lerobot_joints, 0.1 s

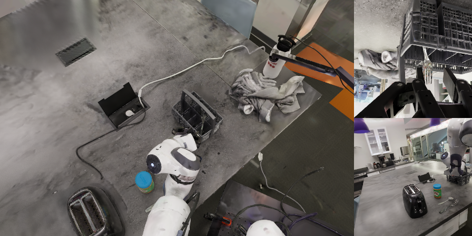R joints 50 51 -76 -140 -9 164 90, 417 -371 181, -13 -75 -64, 99 -15 -3, 34. Camera 274 85 1219, 20 -42 -89, -91 -42 -1
{"j1.pos": 49.7, "j2.pos": 51.0, "j3.pos": -75.8, "j4.pos": -140.3, "j5.pos": -9.0, "j6.pos": 163.9, "j7.pos": 89.9, "grip.pos": 38}

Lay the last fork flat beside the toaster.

{"j1.pos": 48.3, "j2.pos": 59.3, "j3.pos": -75.6, "j4.pos": -138.3, "j5.pos": -10.0, "j6.pos": 166.1, "j7.pos": 91.5, "grip.pos": 38}
